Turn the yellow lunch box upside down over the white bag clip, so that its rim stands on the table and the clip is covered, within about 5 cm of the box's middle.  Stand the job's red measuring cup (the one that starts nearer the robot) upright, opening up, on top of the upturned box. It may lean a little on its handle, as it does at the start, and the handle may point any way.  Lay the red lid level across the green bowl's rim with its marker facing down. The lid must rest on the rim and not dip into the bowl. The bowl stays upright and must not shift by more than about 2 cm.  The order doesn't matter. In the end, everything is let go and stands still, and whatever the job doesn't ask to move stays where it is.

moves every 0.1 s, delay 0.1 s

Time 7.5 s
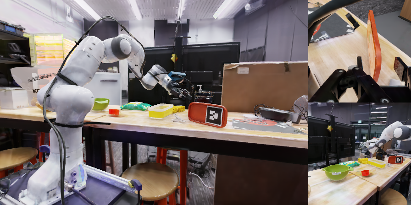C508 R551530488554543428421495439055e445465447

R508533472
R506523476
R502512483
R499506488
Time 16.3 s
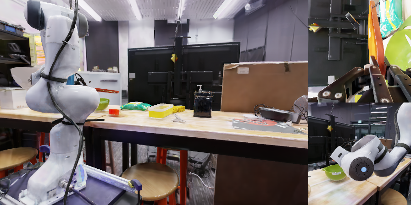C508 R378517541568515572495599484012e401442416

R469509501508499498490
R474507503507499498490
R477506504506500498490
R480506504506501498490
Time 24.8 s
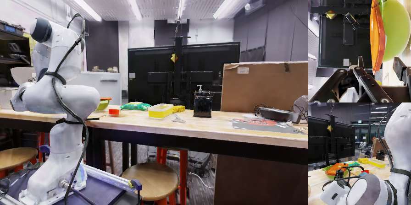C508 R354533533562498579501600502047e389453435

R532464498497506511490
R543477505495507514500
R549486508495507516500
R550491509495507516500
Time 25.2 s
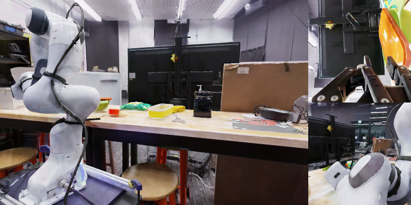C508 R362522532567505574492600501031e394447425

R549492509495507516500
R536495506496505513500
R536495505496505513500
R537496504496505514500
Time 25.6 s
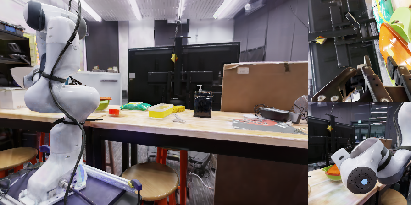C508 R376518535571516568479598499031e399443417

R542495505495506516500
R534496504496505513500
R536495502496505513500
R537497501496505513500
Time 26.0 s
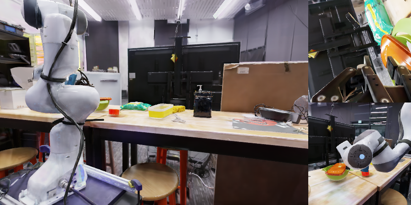C508 R389516537573528562466594498031e403441410

R542498501496506515500
R534499501497504512500
R535499499497504512500
R536500497497505513500
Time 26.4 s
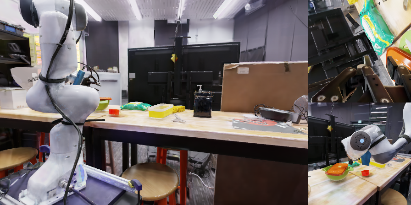C508 R399515538573537557456590498031e405440405

R542501496496506514500
R533500497497504511500
R534501496497504511500
R536503494497504512500
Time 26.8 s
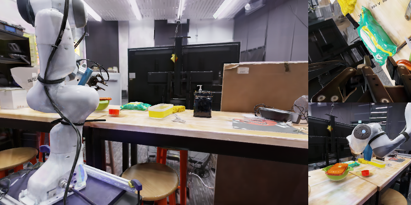C508 R411514537572547551446584499031e407439401

R541504493497505514500
R534502494498504511500
R535502493498504511500
R535503492498505512500
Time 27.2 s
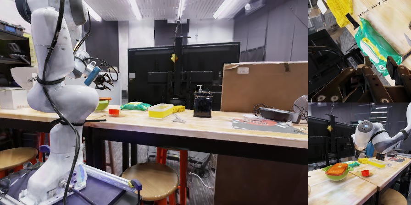C508 R423514536569556545437578500031e408439397

R540504492497505514500
R533503494498504511500
R535502494498504511500
R536503493498504512500
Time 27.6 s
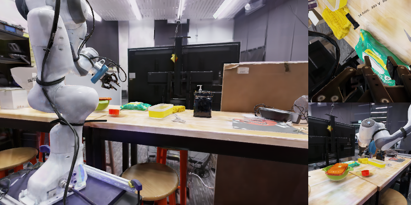C508 R434514533566564540429571503031e410439394

R541503493498505513500
R534502495498504510500
R535502495498504511500
R536503495498505512500
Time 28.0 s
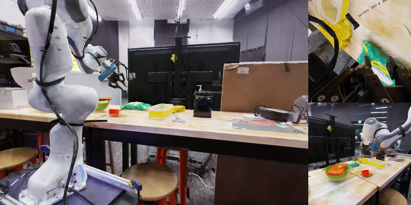C508 R446515531560572534422563505031e412439393

R541502495498505513500
R534500498499504510500
R535500498499504510500
R536501497499505511500
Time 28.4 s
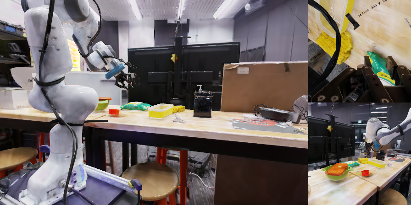C508 R457516527554580528416554509031e414439392

R542502496499506513500
R535501499499505510500
R537502499499505510500
R537505499498506511500
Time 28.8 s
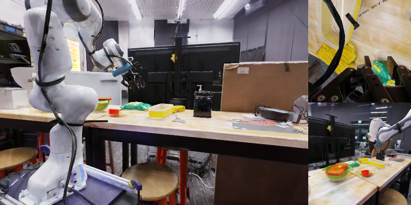C508 R468516523546586524411544513031e416439392

R543507497497507512500
R536505499497506509500
R538506497496506510500
R538507494496507511500
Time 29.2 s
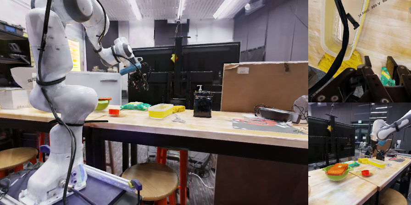C508 R478518520537590521408534518031e418439394

R543508491495508513500
R536506494496506510500
R537506493496506510500
R537508491496507511500
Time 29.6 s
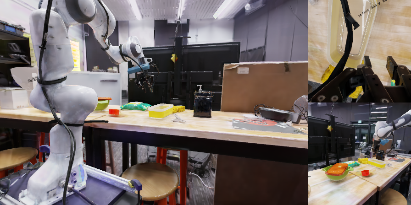C508 R490520515527595516406523524031e421439398

R542509488495508513500
R536507492496506510500
R538508491496506511500
R538510490495507512500
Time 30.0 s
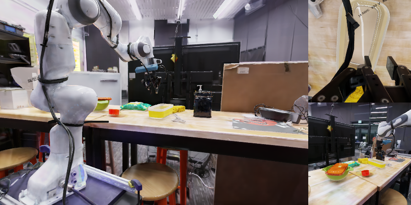C508 R498522510518598512405513529031e423440402

R540511487495508513500
R536509491496507511500
R534509493496506509500
R529508495496505508500
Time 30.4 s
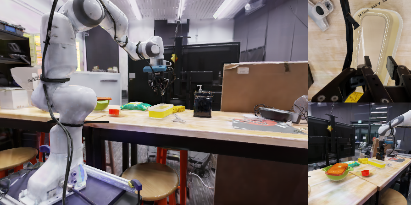C508 R507524505507599509406503535031e426441408

R526508495496504508500
R524507496497504507500
R522506497497504506500
R519505498498503505500
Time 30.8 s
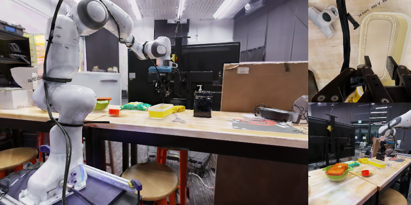C508 R513526502500600506408497539031e429442412

R517505499498503505500
R516505499498502504500
R516505499498502504500
R515505499498502504500
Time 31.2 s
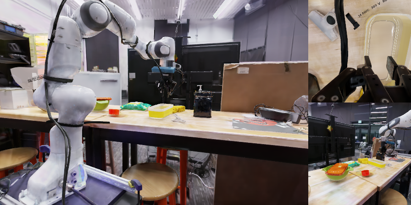C508 R516527500496600505409494541031e431443415

R513504500498502504500
R511504501498502503500
R510503503
R508503503
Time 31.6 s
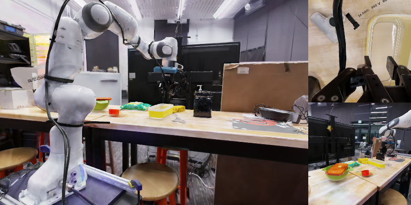C508 R518528499494600505409493542031e432444417

R507503503
R507503503
R507502502
R505502502
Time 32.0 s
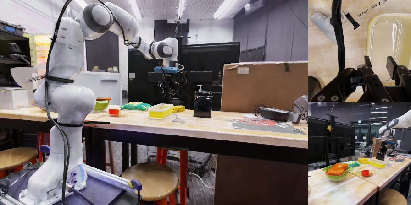C508 R519528500493600504410492543031e433444418

R502501502
hold
R499499501
R498499500
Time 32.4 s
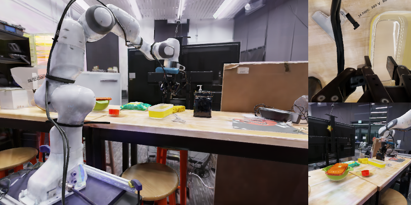C508 R520528500493600503410492543031e434445420

hold
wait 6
R498514499
R497529500
R497535501501499500500
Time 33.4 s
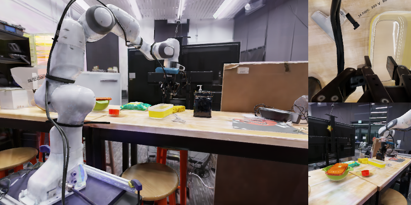C508 R519529500492600503410492543031e434445420

R500543503
R502548504
R503544505501499498500
R503537504501499498500
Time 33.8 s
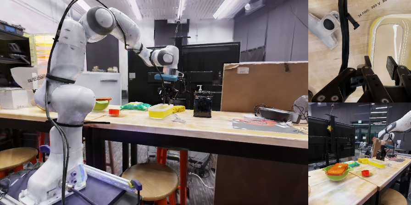C508 R518541500491600503410490542031e435446422

R504528505501499497500
R505519504502499497500
R505513504502499498500
R505509503
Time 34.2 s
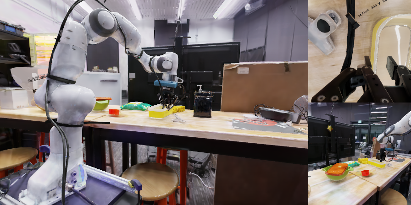C508 R517548500491600502410491542031e435447424

R505506503
R505506504
R505505504
R505505504502499498468
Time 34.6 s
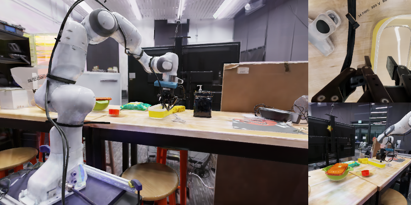C508 R517549500491600502410491542031e435447424

R506505504502500498468
R505505503501500498470
R503504502500500498480
R501502501500500499490
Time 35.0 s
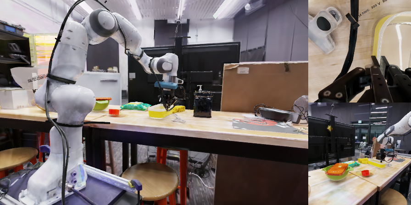C508 R518550501492600504409491542007e436447424

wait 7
R500489500
R500478499499500498497
R500471499494502492497
R501466498489504486497
R499463497486507482497
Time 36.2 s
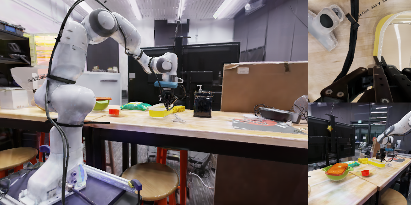C508 R519548501497600501409496542003e435447424

R498464497485508480497
R498466494484509480497
R498468490483509480497
R496470485483510480497
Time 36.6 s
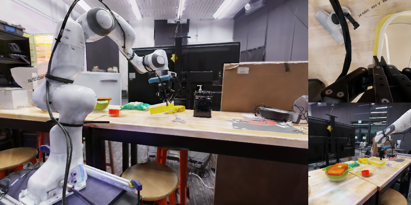C508 R519541503516598487413520544003e431446423

R496469483483511479497
R495470481483511478497
R495470480483511478497
R494470479483511478497
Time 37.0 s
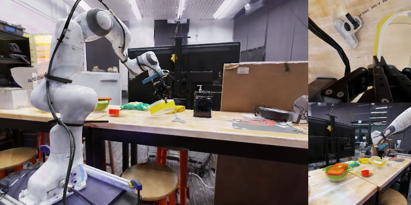C508 R517537501534589471422544545003e428445424

R494471479483511477497
R495472479483511476497
R495474479483511476497
R494478478483511475497
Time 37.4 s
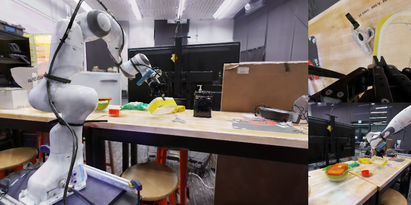C508 R513532496550573453438568540003e425446426

R493481478482511475497
R491484477482511474497
R490486476483510474497
R488489476483510473497
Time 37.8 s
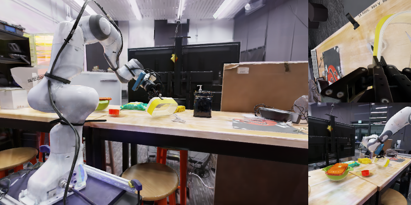C508 R509531491559553439457585531003e423448432

R487490475483510473497
R487493477484509475497
R488496479486508476497
R493498485490506482496
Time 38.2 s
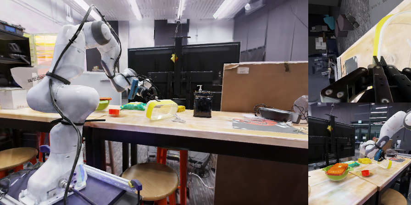C508 R505534486563533430474594521003e421451438

R498500490493505487496
R501498493497504492496
R503499494499503494496
R503498494500503495496
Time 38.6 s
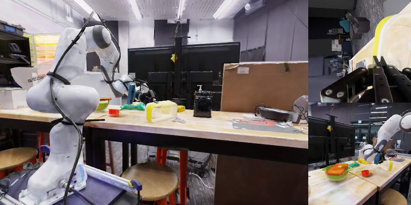C508 R503536484564522427483597515003e419454443

R503498494500503495496
R503498494500503495497
R503498494500503495497
R503498494500503495497
R503498494500503495497
R503498494500503495521
R503498494500503495521
R503498494500503495520
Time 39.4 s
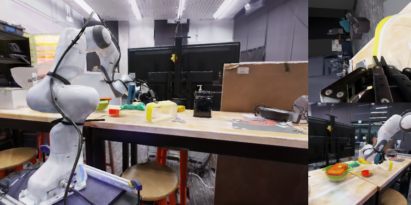C508 R503536484564522427484598515009e419454443

R503495497500503496510
R502492499500502497500
R501489501
R500490502
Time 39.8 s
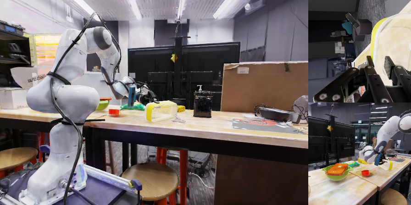C508 R504537482563520425488598515024e420455444

R500492502
R500495501
R500497500
hold
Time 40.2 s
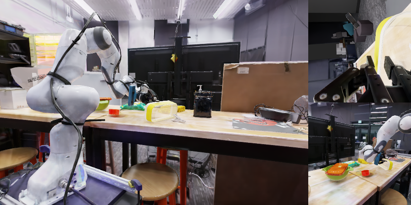C508 R504536483563519425489598516024e420455444

hold
R499498500505500507540
R499496501510500512540
R498495501516501517540
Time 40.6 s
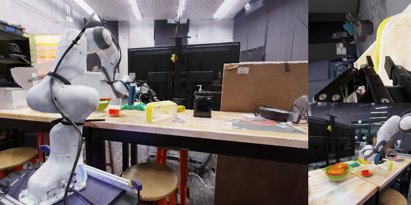C508 R504535483563520425488598516030e420454443

R498496500520502521540
R497498499522502523540
R497500499523502524535
R496502499523501524526
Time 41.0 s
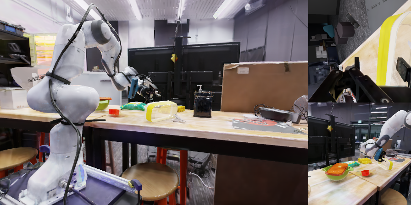C508 R504532483557540428474591531066e422450435

R495504499523501523517
R495505499523501523508
R494506498523501522500
R494506499523501522500
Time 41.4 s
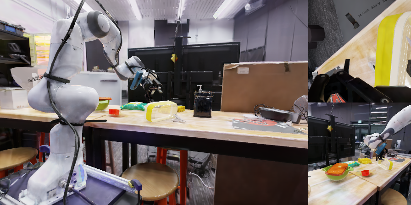C508 R505530483544564437457576548088e424445425

R494506499523501522500
R494506499523501521500
R495506499523501521500
R495506500523501521500
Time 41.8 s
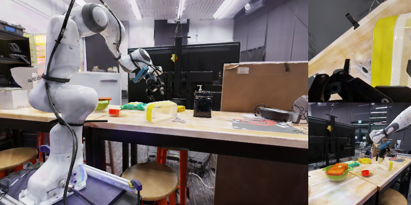C508 R505530482528582451445556562088e425442416

R496506500523501521500
R497505501523501520500
R497505501523502519500
R498505501523502519500
